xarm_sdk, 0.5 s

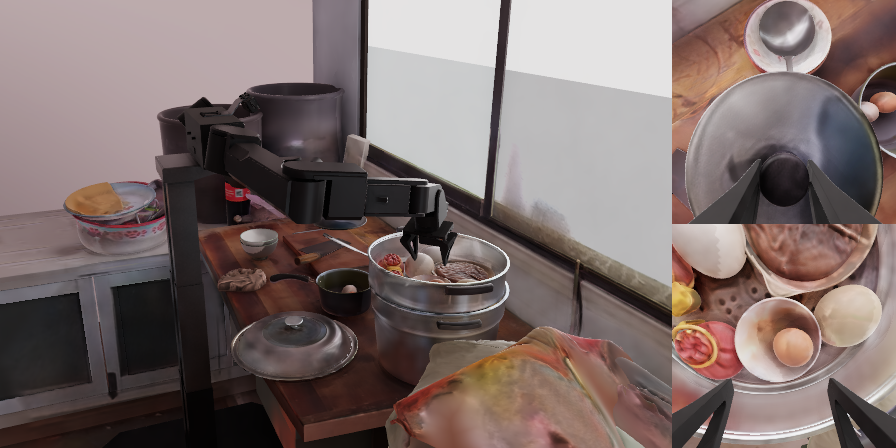R 389 -518 337, 20 14 -97, 63 -78 2, 72. L 431 153 238, 44 -30 -85, -57 -82 -1, 34. Camera -326 -1710 923, 35 87 -34, 93 -37 0
right.set_servo_cartesian([389.3, -517.9, 336.8, 178.8, -14.3, 39.4])
right.set_gripper_position(611)
left.set_servo_cartesian([430.7, 153.2, 237.8, -179.5, -32.1, -34.9])
left.set_gripper_position(292)

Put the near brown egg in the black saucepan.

right.set_servo_cartesian([394.2, -509.9, 334.2, 179.8, -14.4, 39.8])
right.set_gripper_position(629)
left.set_servo_cartesian([429.5, 151.7, 236.3, -179.6, -32.1, -34.7])
left.set_gripper_position(254)
